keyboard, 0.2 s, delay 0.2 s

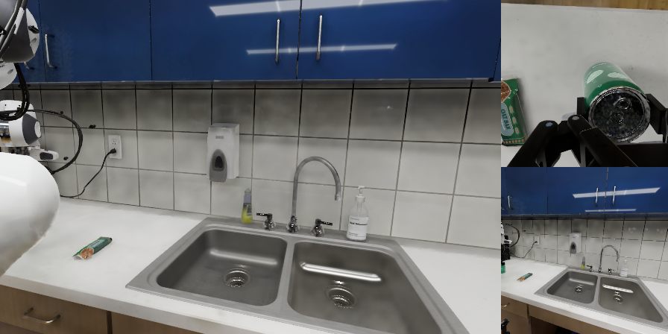R -695 293 745, 1 100 0, -99 1 16, 59. Camera 432, 1 15 99, 100 -3 0

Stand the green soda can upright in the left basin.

> d21 e1 x41
